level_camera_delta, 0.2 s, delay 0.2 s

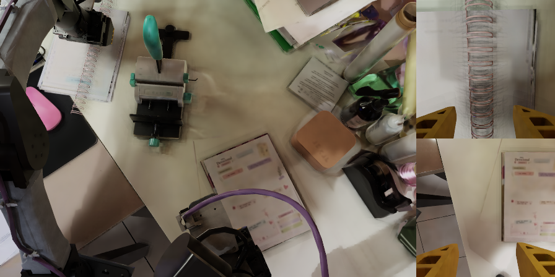R 15 568 -33, -14 93 34, 91 -1 41, 46. L -249 714 406, 6 96 26, 98 -1 -17, 45. Camera 758, 0 97 23, 100 0 0

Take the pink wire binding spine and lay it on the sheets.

R500500500500500500501 L498404446504500500502
